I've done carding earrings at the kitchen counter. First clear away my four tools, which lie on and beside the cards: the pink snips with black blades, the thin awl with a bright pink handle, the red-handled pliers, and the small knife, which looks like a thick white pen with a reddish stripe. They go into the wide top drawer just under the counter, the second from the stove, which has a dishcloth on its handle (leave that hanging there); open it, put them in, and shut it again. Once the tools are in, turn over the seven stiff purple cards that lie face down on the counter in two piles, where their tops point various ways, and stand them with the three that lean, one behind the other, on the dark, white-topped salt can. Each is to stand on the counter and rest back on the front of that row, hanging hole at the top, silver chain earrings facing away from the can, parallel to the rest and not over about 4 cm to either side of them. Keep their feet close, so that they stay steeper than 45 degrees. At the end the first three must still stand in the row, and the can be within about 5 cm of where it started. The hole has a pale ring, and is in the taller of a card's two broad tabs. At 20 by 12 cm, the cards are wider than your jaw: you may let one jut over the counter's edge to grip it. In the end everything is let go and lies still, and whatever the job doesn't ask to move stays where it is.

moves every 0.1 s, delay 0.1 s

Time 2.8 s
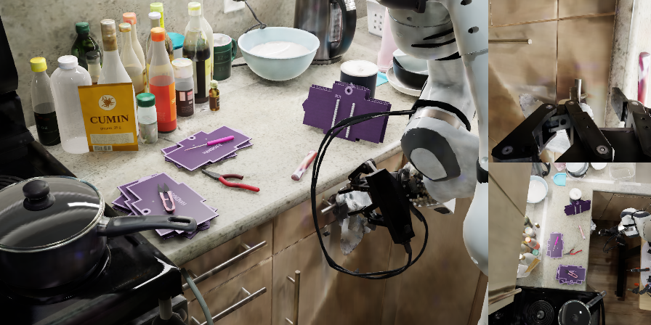C532 R547696527441559555460419544043e558549453

R499514511506506502492
R500511511506505502492
R499509511506505502495
R498509510506504502500
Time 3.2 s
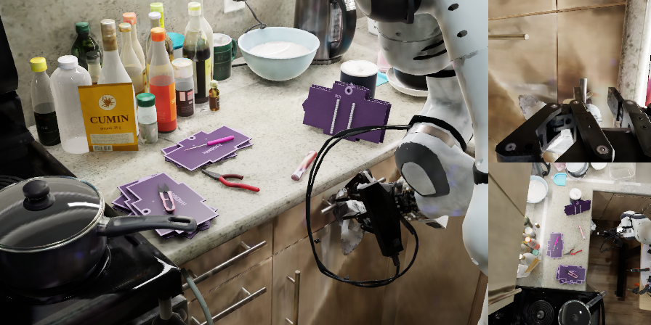C532 R546701529443556560464417543034e555554456

R499509509506504502500
R499509509506504502500
R499509508505504502500
R500507508505504501500
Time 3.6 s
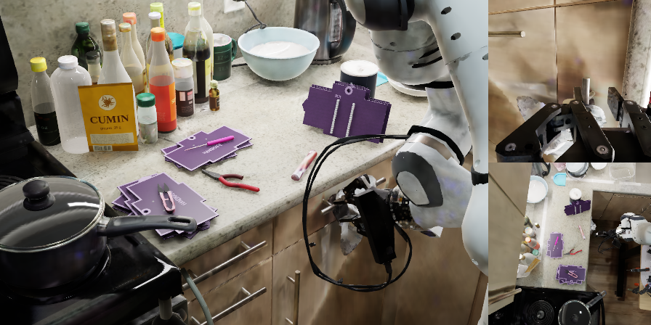C532 R546704530444553564467415541034e554557458

R500504507504503501500
R501501506503502500500
R501499505503501500500
R501497505
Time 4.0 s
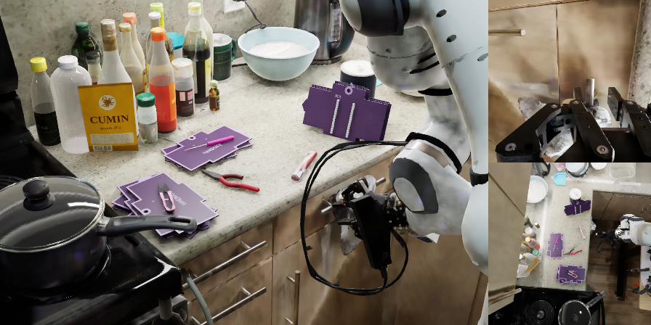C532 R545705531445552566468414541034e553559460

R501497504
R501498503
R501498501
hold
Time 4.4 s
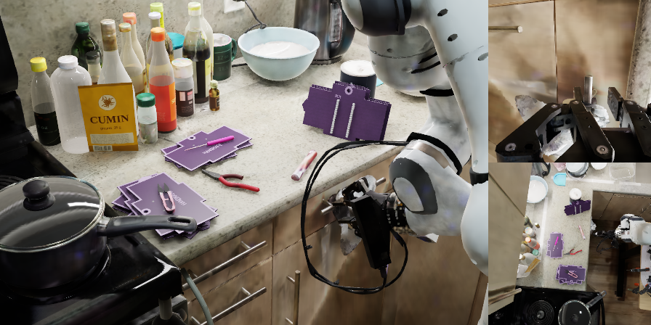C532 R546705532446550567468414539035e554559460

hold
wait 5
R494505507
R489510514
R484516520
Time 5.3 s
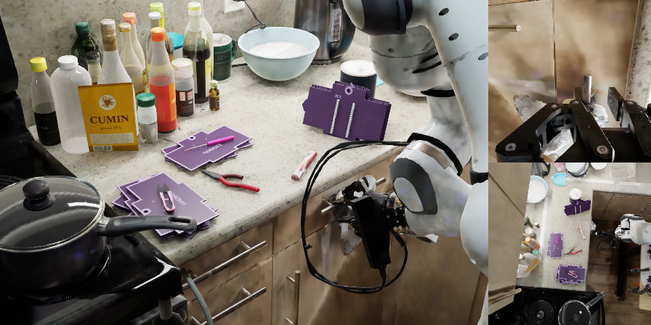C532 R544704533446549568469413538035e554560461

R483522523
R486524521
R489524518497500499500e498520513
R493520513497501499500e501515511
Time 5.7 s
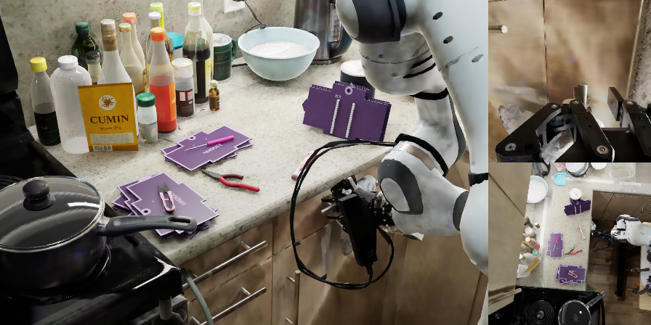C532 R539708539445548568469412536035e552564462

R497516510497501499500
R501512507497501499500
R503509504
R502508502
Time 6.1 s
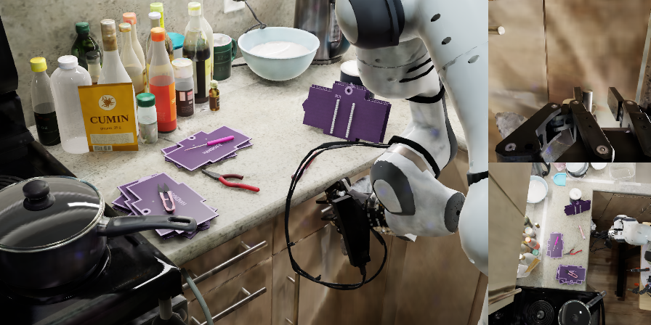C532 R538710541445548568469412537035e553566464

R502508501
R501508501
R501507501
R501505501
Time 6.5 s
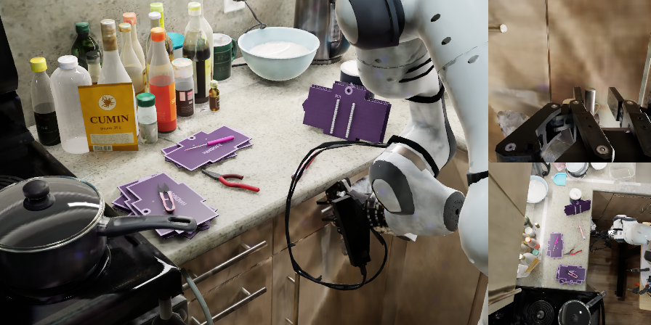C532 R538711541446549568468413538035e553566464

R501503500
R500502500499500501466
R499501500499500501466
R498500500500500501470
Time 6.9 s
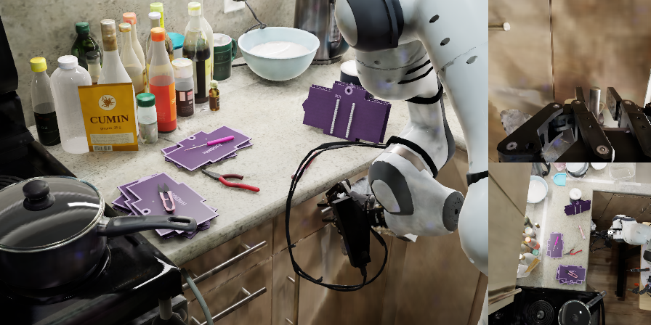C532 R539712541446550568468413539021e553567465

R498499500500500500480
R499499499500500500488
R499499499500500500488e504498501
R504499493500500500488
R509499488
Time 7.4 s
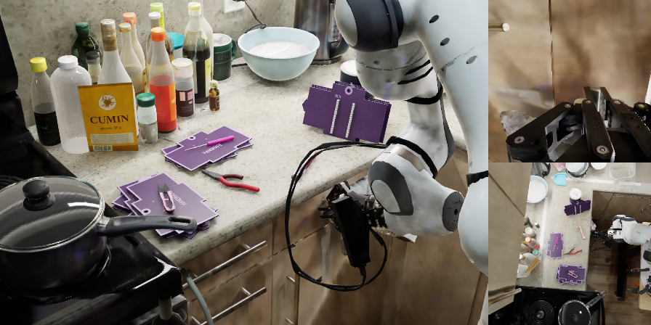C532 R539712542446550568469413539013e553567465

R517500477495499496490
R526500466490499492490
R535500456485500487490
R541500448481501484490
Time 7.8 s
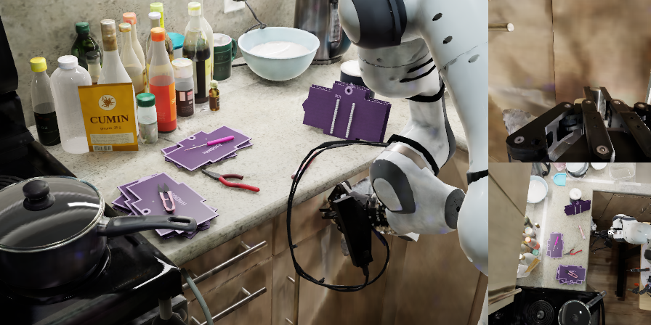C532 R541712539447555565465416542013e554564464

R545501443479501483490
R546501442479501483490e506469478
R546501442479501483490
R545501442479501483490
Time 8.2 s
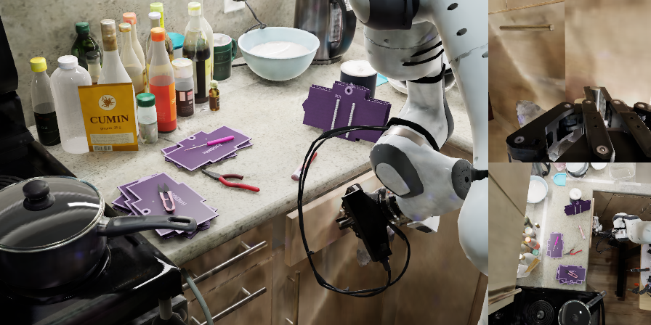C532 R550712528457573553454432556013e556557459

R544501443480501483490
R544501443481501484490
R543501444487501489490
R543501444492501493490
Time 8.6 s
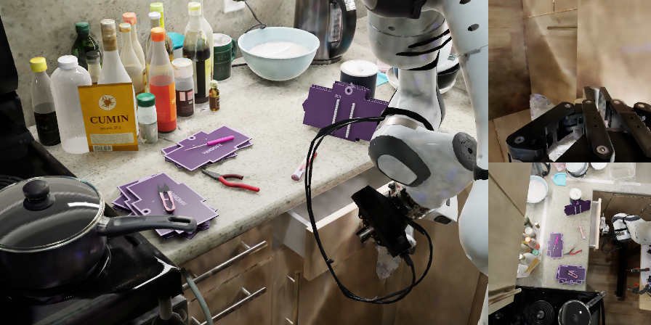C532 R559712517468586540446449566013e557552456

R543501443496501497490
R544501442498500498490
R544501441
R542501444500500500490
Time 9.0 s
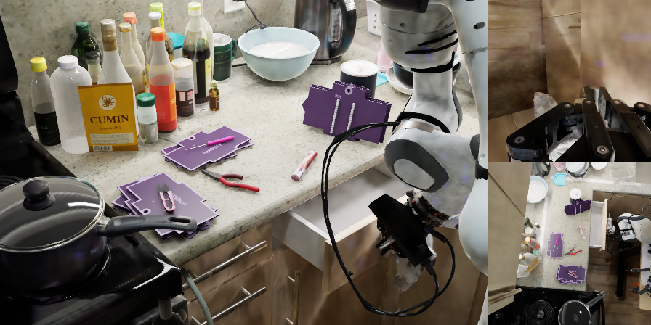C532 R568712506469587538445451568013e560550454

R534501453
R530501459
R525501464
R522501468501500501490
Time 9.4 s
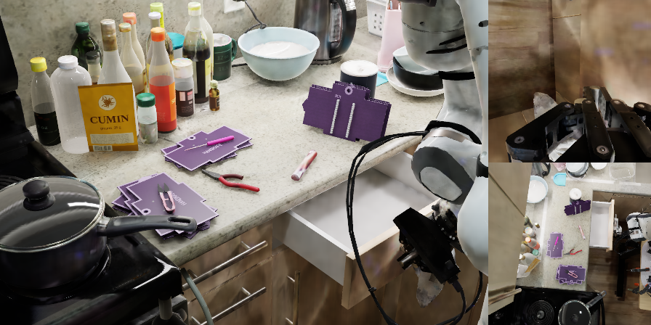C532 R575712498469587538445451568013e563548453

R520501470
R518501472
R513501478
R508501484
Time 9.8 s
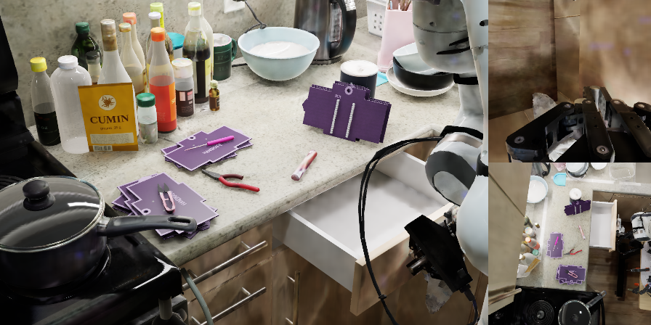C532 R578712494469586540446450567013e565547453

R504501489
R502501492
R500501494
R500501494
R500501494
R500501494
R500501494
R500501494
R500501494
R500501494
R500501494
R500501494
R500501494
R500501494
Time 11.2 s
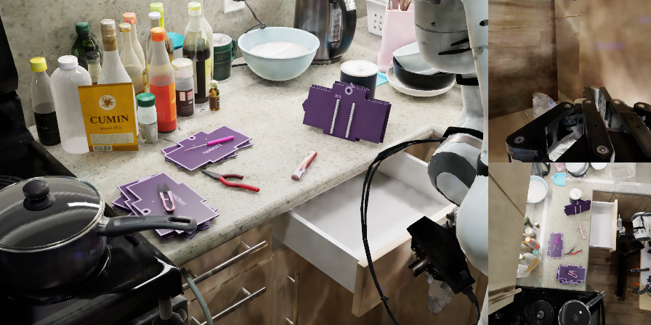C532 R578712493469586540446450567013e565547453

R500501495
R499501495
R498501496
R498501497
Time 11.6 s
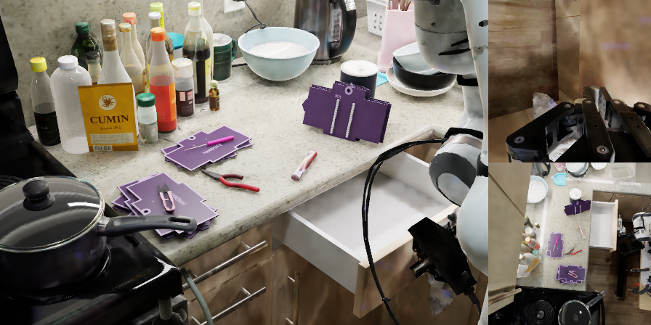C532 R579712493469586540446450567013e565547453

R498501497
R498501497
R498501497
R498501497
R498501497
R498501497
R498501497
R498500497499500500517
R498500496499500500517
R498500496499500500517
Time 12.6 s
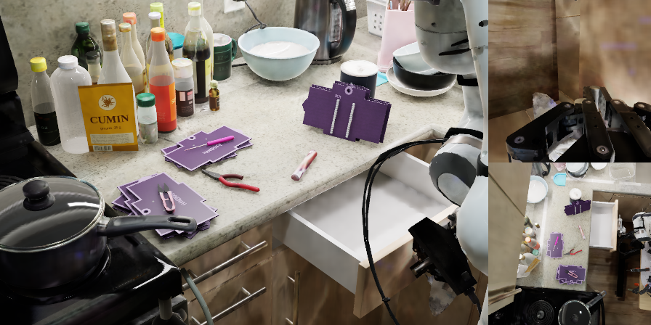C532 R579712491469587539446450568022e565547453

R498498503500500500507
R505479500
R512462493
R510439492501497499500
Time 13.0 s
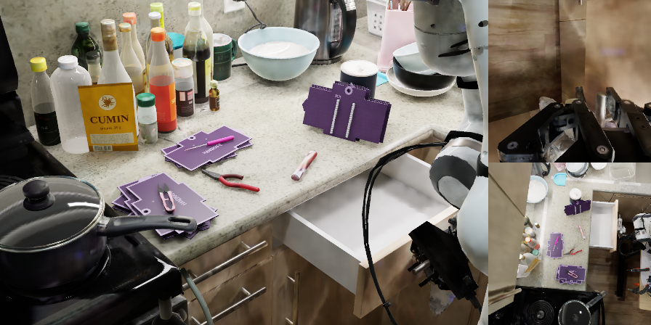C532 R579711489469587537445451568030e566544450

R507421494501495498500
R496410502502493498500
R490426508504495500500
R485426509505495500500
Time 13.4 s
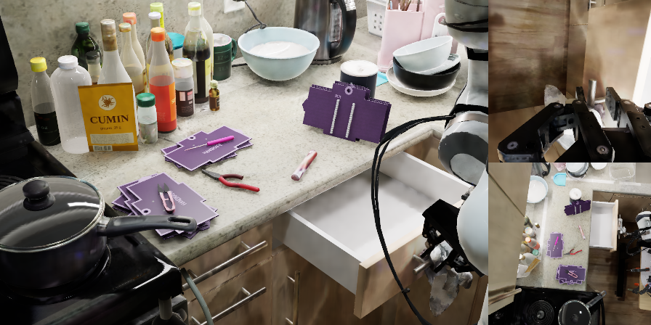C532 R581694486471590532437457565030e575533434

R480440508504494499500
R475447509502493498500
R466459512502492497500
R462468513502491497500
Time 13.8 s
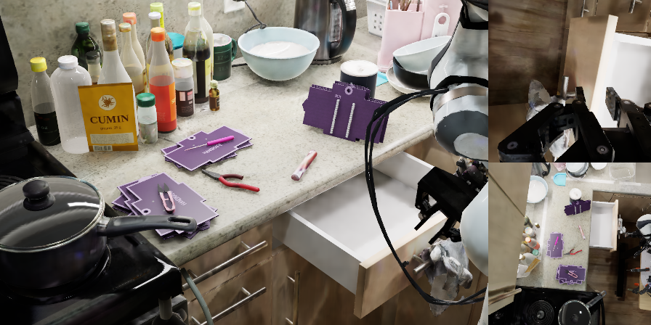C532 R575682487470591529431458559030e582527418

R459478514502491496500
R459484515501491495500
R458488517501492495500
R457489521501492494500
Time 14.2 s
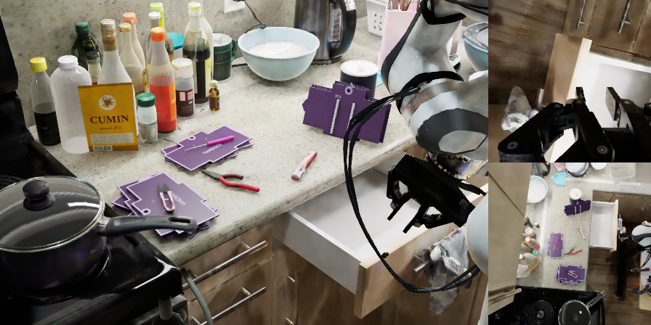C532 R562678487470592524423461551030e582526413

R456490524501492494500
R456491525501492494500
R456493525501492494500
R456494526501492494500
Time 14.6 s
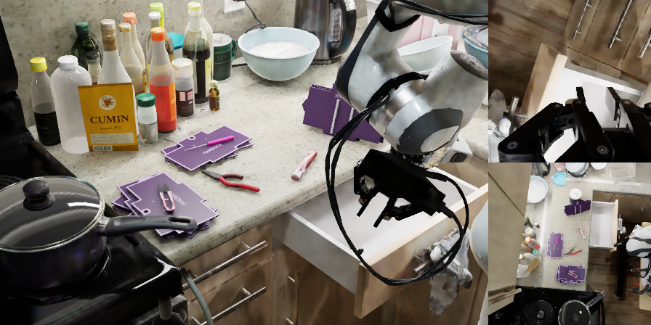C532 R548677489472594520416466542030e578526414

R455494526501492494500
R454494526501493494500
R453494526501493495500
R452494526501493495500
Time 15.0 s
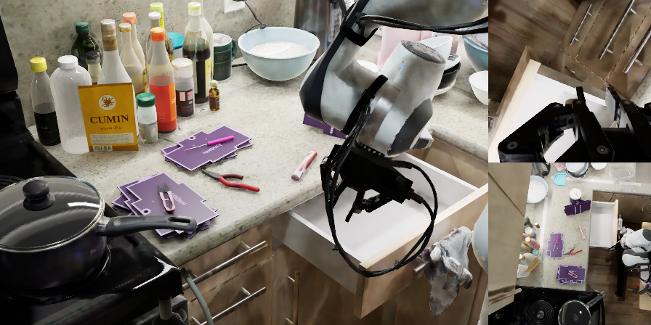C532 R536676492476596516410472532030e573527417

R451494525501492495505
R450494524500492496505
R449494523499492496500
R449494524499492496500
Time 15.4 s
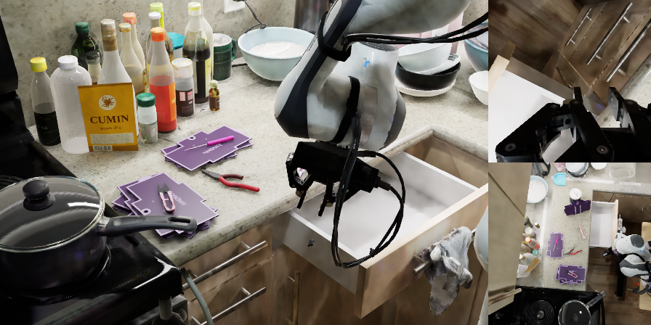C532 R522676495480597513405477522035e568529420

R449494525499492496500
R449494525499492496500
R450494525499492496500
R450494526499492495500
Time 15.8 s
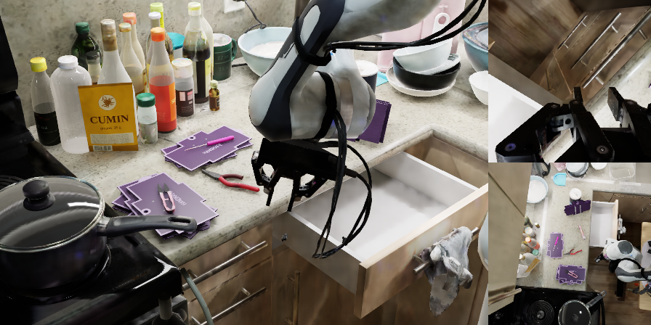C532 R508675497483598509402482512035e562531423

R451494526499492495500
R451493527499492495500
R451493527499492495500
R451493528499492495500
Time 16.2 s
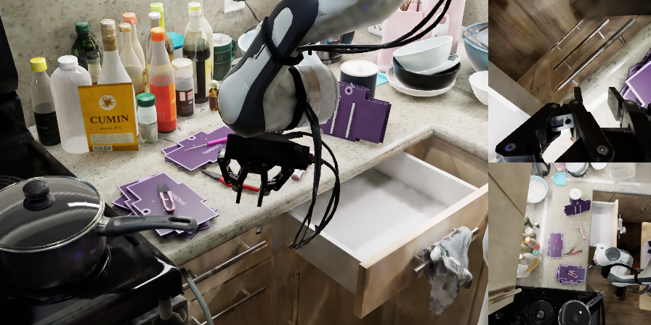C532 R495675499486599505401486502035e556534426

R451493528500492494500
R450493528500492494500
R450493528500491494500
R450493528500491494500e473525520
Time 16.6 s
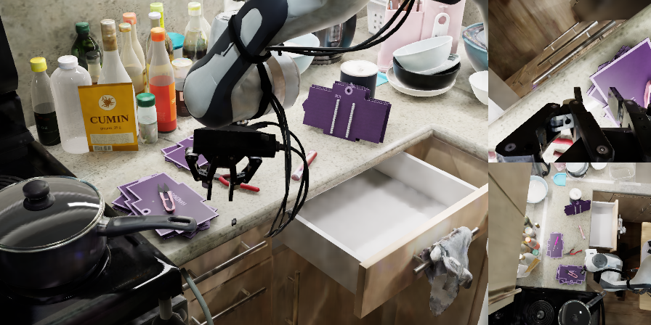C532 R481674502491600502401491491035e548539429

R453493528500492494505e474525520
R457494526500493495505
R463494525500495496500
R474494523501497498500
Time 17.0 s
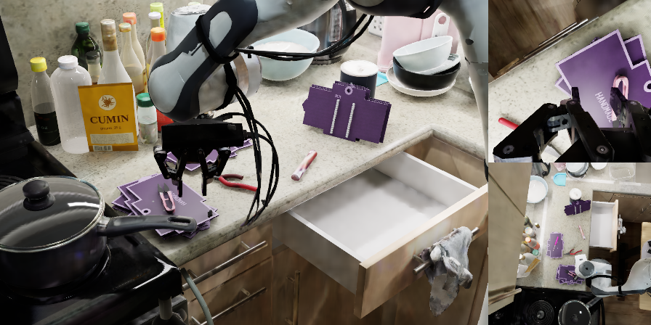C532 R470674505496600500402496481040e542544433

R478493521501498498500
R481492519501498498500
R482490518
R482490517501498498500
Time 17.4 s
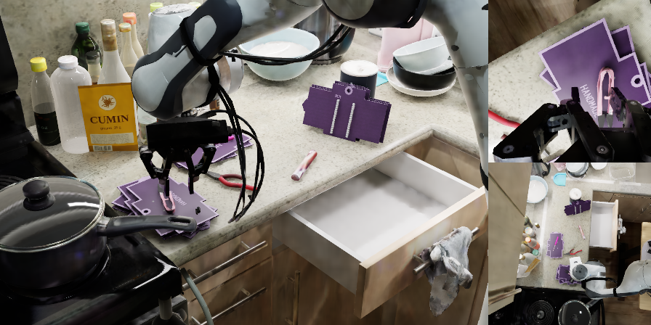C532 R465675507498600500402498479040e538548435

R484490516
R485491516501498499500
R485491515
R486491515501498499500
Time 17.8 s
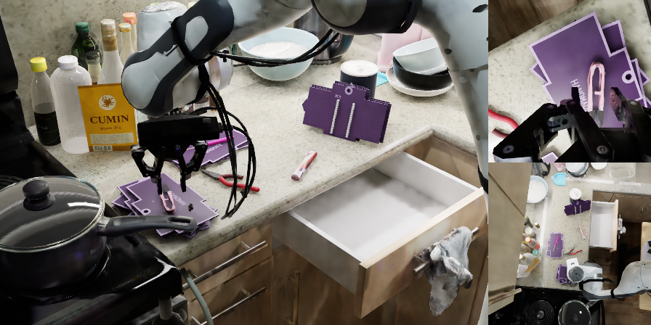C532 R461675507499600499403499477040e537550436

R489490514
R492490514
R494490513
R495490513
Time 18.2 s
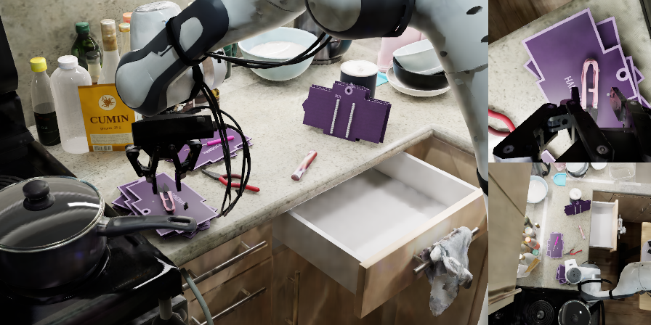C532 R460675508499600499403499476040e536551436

R496490513
R497492511
R499495508
R500498505
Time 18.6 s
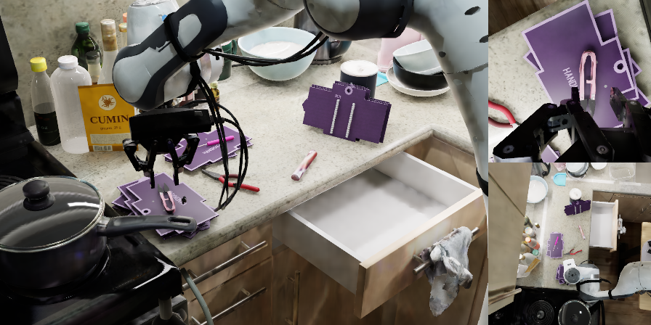C532 R459672511500600500403500475040e535552437

hold
hold
R499501498
R500500498
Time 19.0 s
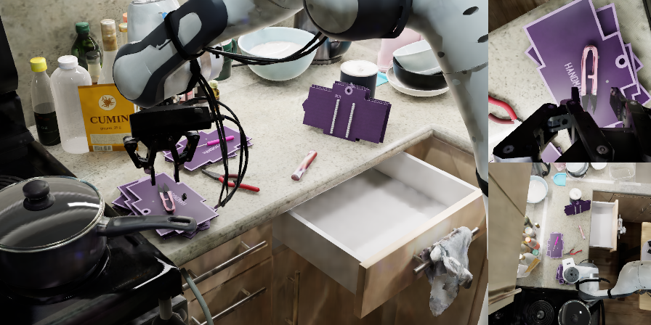C532 R459673511500600500403500475040e535552437

hold
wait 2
R502506496500499500500
R504513493500497500500
R505519489500496500500
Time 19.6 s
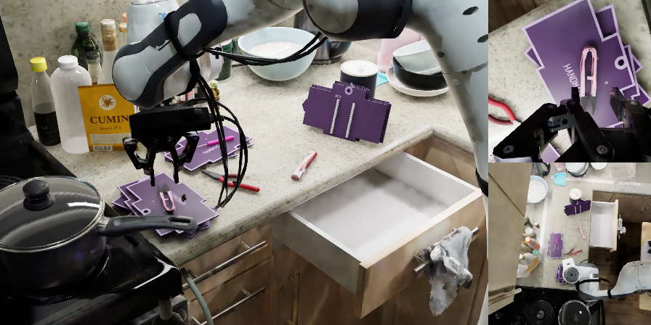C532 R459673511500600500403500475040e535552438

R507524488500495500500
R505523491501495501500
R504521495501496501500
R503516498502497502500
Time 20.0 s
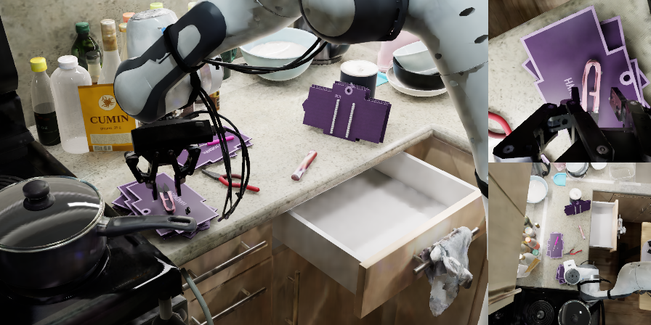C532 R460680508502600499404501472040e534553438

R502512500502498502500
R501507501502498502500
R501504500
R501502500
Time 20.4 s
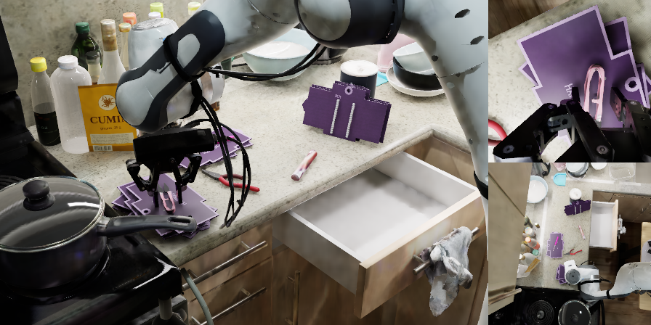C532 R460682508501600499404501472040e534554438

hold
R501502500501498502461
R501503500501498502461
R502503499501499501465
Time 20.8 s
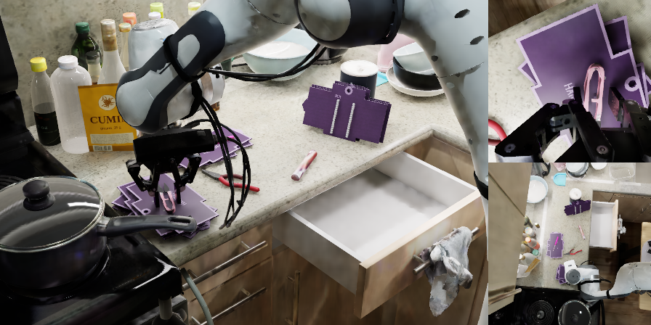C532 R460682508501600500404500471026e534554438

R503502499500499501475
R503503498500500500483
R503502498500500500483
R503479498500500500483
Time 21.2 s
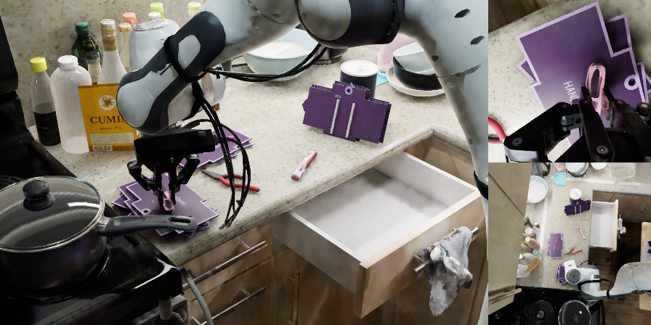C532 R459682508500600500404500470018e534554438

R503456498
R503457498
R505463497
R507477496
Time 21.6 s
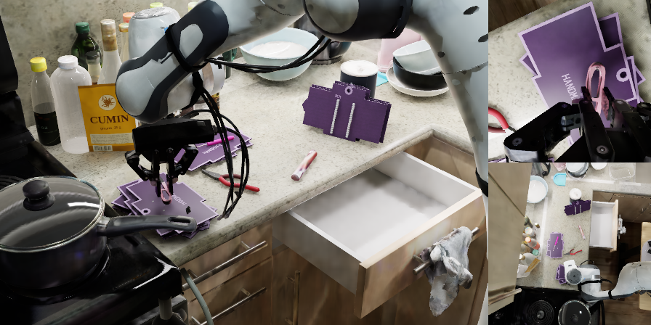C532 R458674509498600501404498470018e536551437

R508488496
R507494497
R506494498
R504493499
